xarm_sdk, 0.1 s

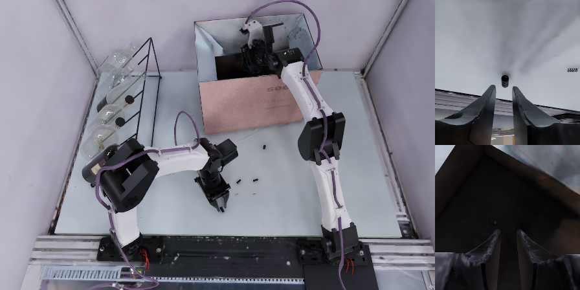R 600 -58 190, 64 54 -54, 64 -76 0, 19. L 141 32 24, -17 -10 -98, 48 -88 1, 19. Camera -183 9 954, 51 3 -86, 2 -100 -3
right.set_servo_cartesian([599.9, -58.1, 190.4, -179.6, -57.0, 39.8])
right.set_gripper_position(191)
left.set_servo_cartesian([141.5, 31.9, 24.2, 179.5, 11.6, 28.7])
left.set_gripper_position(190)

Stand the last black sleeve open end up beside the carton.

right.set_servo_cartesian([600.9, -57.9, 188.4, -179.6, -57.0, 39.8])
right.set_gripper_position(194)
left.set_servo_cartesian([142.8, 30.8, 13.3, 180.1, 11.7, 29.1])
left.set_gripper_position(199)
